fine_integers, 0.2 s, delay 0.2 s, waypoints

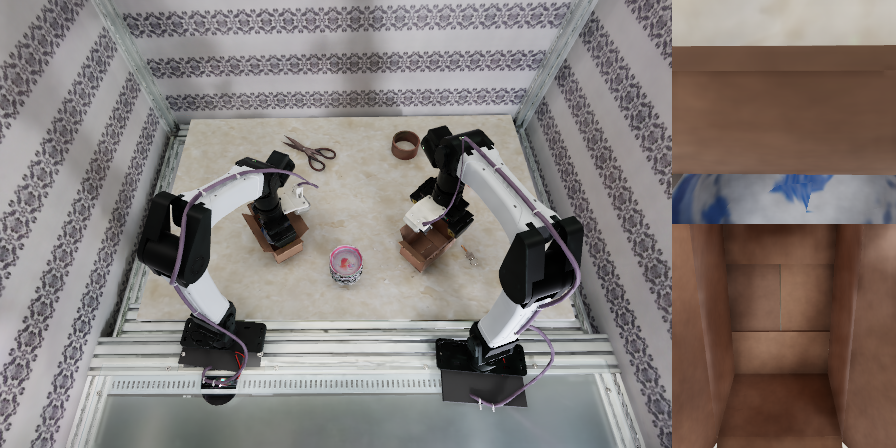R 279 -188 161, -1 -1 -100, 70 71 -1, 84. L 274 214 69, 3 1 -100, -79 -61 -3, 79. Camera -193 -7 925, 50 6 -87, 9 -100 -2
27931,-18757,16130,-11933,-28986,134,8358,27407,21379,6930,-28021,13691,-402,7874

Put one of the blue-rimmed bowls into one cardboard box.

27256,-16809,16130,-13910,-28092,137,9122,27207,21362,7330,-28232,13726,200,8534
